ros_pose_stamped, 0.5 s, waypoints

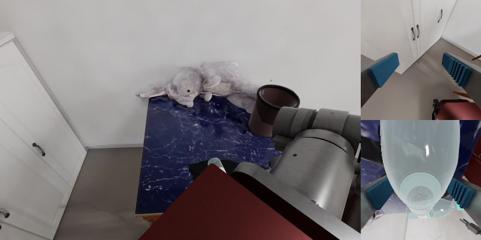R 2 -550 44, 38 21 -90, -48 88 0, 74. L 461 366 68, 75 -1 -66, 0 -100 1, 74. Base. Head -46 46. Camera 32 -55 784, 48 -51 -72, -72 -69 1
right_pose: {position: {x: 0.0022, y: -0.5495, z: 0.0443}, orientation: {x: -0.240, y: 0.945, z: 0.055, w: 0.213}}
right_gripper: {position: 0.0736}
left_pose: {position: {x: 0.4614, y: 0.3663, z: 0.0676}, orientation: {x: 0.912, y: 0.001, z: 0.410, w: 0.005}}
left_gripper: {position: 0.0740}
base: {forward: 0.0000, left: 0.0000, turn_left: 0.000}
head: {pan: -0.801, tilt: 0.799}

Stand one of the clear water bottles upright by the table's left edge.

right_pose: {position: {x: 0.0008, y: -0.5498, z: 0.0437}, orientation: {x: -0.240, y: 0.946, z: 0.055, w: 0.212}}
right_gripper: {position: 0.0672}
left_pose: {position: {x: 0.4615, y: 0.3660, z: 0.0676}, orientation: {x: 0.912, y: 0.001, z: 0.410, w: 0.006}}
